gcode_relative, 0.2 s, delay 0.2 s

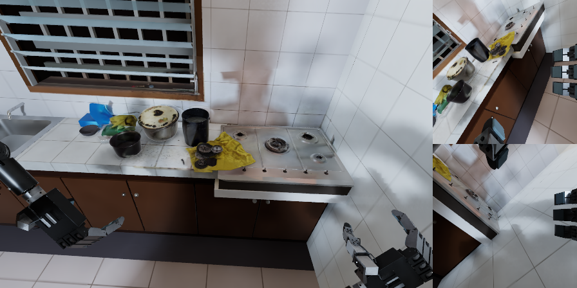R 391 -468 225, 94 1 -35, -2 100 -4, 114, tips -112 -40 144, -162 -174 131, -137 -196 131, -110 -215 123. L 457 443 220, 92 0 -39, -12 -95 -28, 114, tips -112 41 144, -162 175 129, -136 196 130, -110 216 121. Base. Camera 39 2 823, 79 0 -61, 1 -100 1

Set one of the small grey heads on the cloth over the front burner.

M100 (base) 8.7 5.1 -0.2
